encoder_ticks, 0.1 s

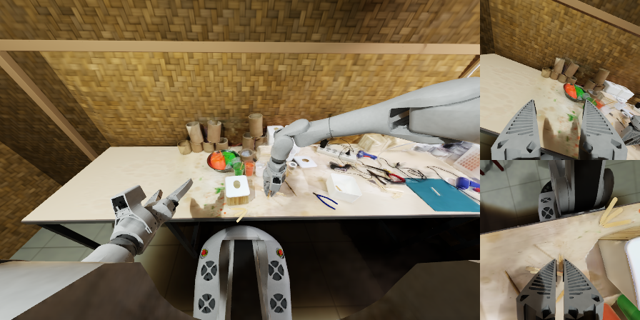R joints 22 -40 -122 -96 -14 20 57, 314 -141 29, -1 0 -100, 18 98 0, 16. L joints 141 -18 -10 -166 -17 32 -10, 211 265 221, 92 1 -39, 15 -94 32, 119. Base. Camera -107 22 637, 75 -1 -66, 0 -100 1
2299,1597,661,952,1892,2272,2701,16,3652,1843,1939,154,1850,2410,1932,119,0,0,2048

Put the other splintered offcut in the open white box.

2298,1598,662,954,1891,2272,2701,17,3652,1843,1939,154,1850,2410,1932,119,0,0,2048
